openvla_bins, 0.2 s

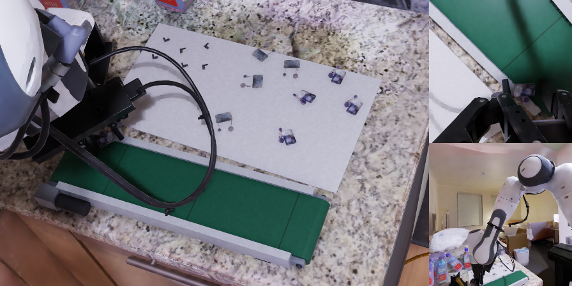R -160 -6 1009, 26 46 85, -88 48 1, 39. Camera 863, -16 -52 -84

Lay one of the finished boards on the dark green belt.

129 129 127 127 129 128 0
